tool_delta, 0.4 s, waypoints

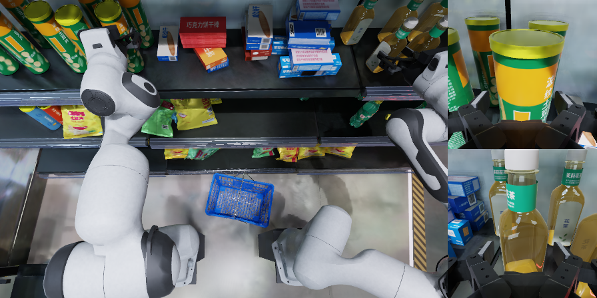R 543 637 583, -19 34 92, 98 1 20, 78. L -323 570 596, -15 31 94, 99 -3 17, 85. Camera 1150, 0 93 36, 100 0 0

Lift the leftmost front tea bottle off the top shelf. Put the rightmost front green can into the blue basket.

R506498521501500499501 L508501516500500503500
